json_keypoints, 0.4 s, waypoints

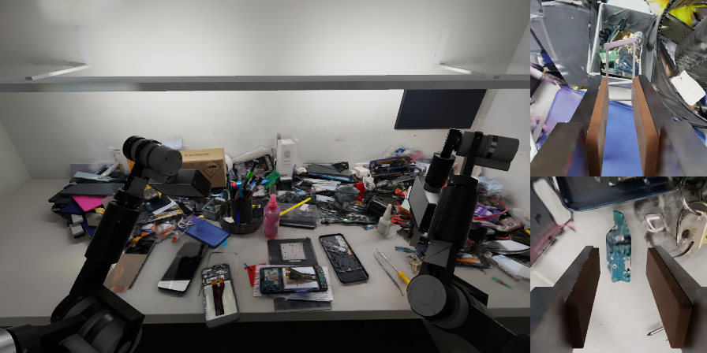R 649 -419 51, 0 0 -100, -96 29 0, 24. L 774 195 96, 51 -25 -82, -27 -95 13, 12. Base. Camera 127 1 557, 86 -1 -50, -1 -100 0
{"right": {"points": [649.4, -418.6, 170.8, 670.3, -425.3, 50.7, 627.9, -412.4, 50.8]}, "left": {"points": [712.7, 225.5, 195.3, 769.2, 179.8, 98.4, 777.9, 210.4, 94.4]}, "base": [0.0, 0.0, 0.000]}

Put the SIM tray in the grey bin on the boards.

{"right": {"points": [649.3, -419.0, 170.8, 670.0, -425.5, 50.8, 628.2, -412.7, 50.8]}, "left": {"points": [718.0, 230.5, 195.2, 781.0, 191.8, 100.2, 788.5, 210.3, 99.7]}}
